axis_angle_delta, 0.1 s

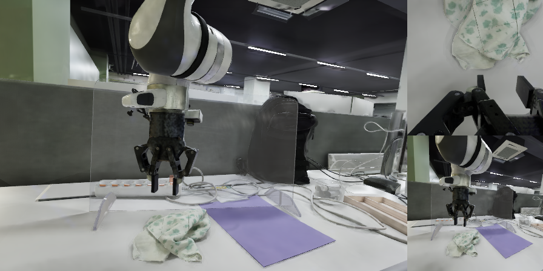R 457 212 150, -2 -2 -100, -56 -83 3, 45. Camera 37 311 311, 91 -40 -9, -39 -92 7

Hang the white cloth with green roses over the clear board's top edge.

position: 1.1 4.0 -5.4; rotation: 0.07 -0.06 1.00 15.5; gripper: 4.5
